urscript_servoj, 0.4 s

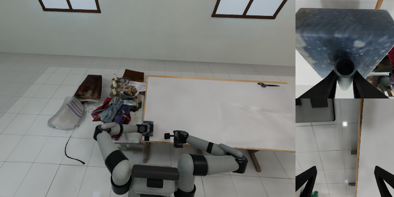R joints -54 73 -74 -141 -7 59 -58, 299 -207 246, -1 -2 -100, 100 -8 0, 89. L joints -71 35 -95 -102 -62 -1 -51, 447 36 200, 51 0 -86, 3 100 1, 23. Camera -91 33 1250, 65 1 -76, 2 -100 1
servoj([-0.9481, 1.2804, -1.2994, -2.4526, -0.1140, 1.0300, -1.0090]) # right
rq_move(2) # right
servoj([-1.2438, 0.6194, -1.6553, -1.7821, -1.0801, -0.0133, -0.8954]) # left
rq_move(190) # left

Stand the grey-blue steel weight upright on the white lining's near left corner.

servoj([-1.1870, 0.5008, -1.6359, -1.7131, -1.0831, 0.0128, -0.9274]) # left
rq_move(255) # left
